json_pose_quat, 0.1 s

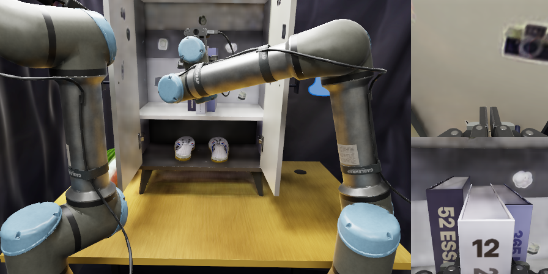R 639 4 543, 99 -11 -12, -11 -99 1, 38. L 398 316 668, 20 -84 -50, -97 -23 0, 6. Camera -560 -1 585, 96 -1 -28, -1 -100 1
{"right": {"position": [0.639, 0.004, 0.543], "rotation": [0.037, 0.749, -0.037, 0.661], "gripper": 0.038}, "left": {"position": [0.398, 0.316, 0.668], "rotation": [0.311, 0.678, -0.538, 0.393], "gripper": 0.006}}

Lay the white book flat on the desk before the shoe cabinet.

{"right": {"position": [0.629, 0.004, 0.555], "rotation": [0.037, 0.749, -0.037, 0.660], "gripper": 0.000}, "left": {"position": [0.398, 0.315, 0.667], "rotation": [0.311, 0.678, -0.538, 0.392]}}
